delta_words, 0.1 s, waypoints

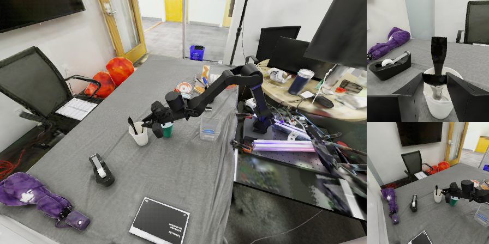R -181 498 448, -95 30 -8, -7 5 100, 25. Camera 667, 0 74 67, 100 0 0

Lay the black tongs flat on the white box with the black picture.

R up 26 tipaway 0 close 6
